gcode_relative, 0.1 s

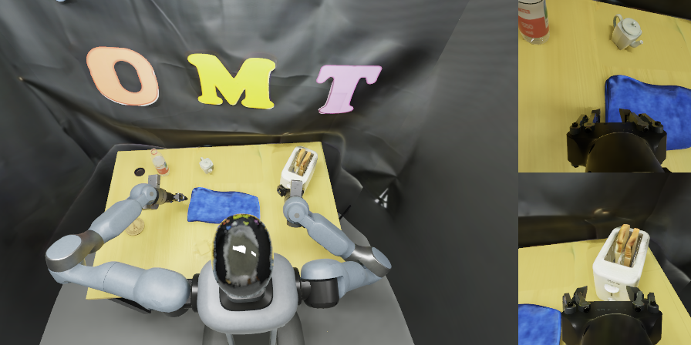R 487 -204 211, 72 -6 -69, -13 -99 -5, 70. L 518 301 82, 36 -33 -87, -12 -94 31, 35. Camera -174 -22 1406, 53 -4 -85, -6 -100 0

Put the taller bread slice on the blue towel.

T1 G91 G1 X8.5 Y-0.3 Z3.8 A0.1 B1.5 C-1.5 S60.3
T2 G91 G1 X3.0 Y0.0 Z0.1 A3.3 B-0.6 C0.3 S43.3
